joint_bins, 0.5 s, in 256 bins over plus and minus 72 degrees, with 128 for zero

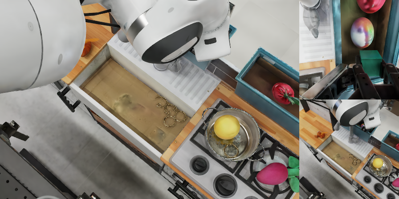R joints 5 69 -15 -66 23 153 69, 831 -81 269, 34 -4 -94, 94 7 34, 29. Camera 444 -221 984, 23 20 -95, 66 -75 0

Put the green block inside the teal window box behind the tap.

128 128 128 128 128 128 128 121
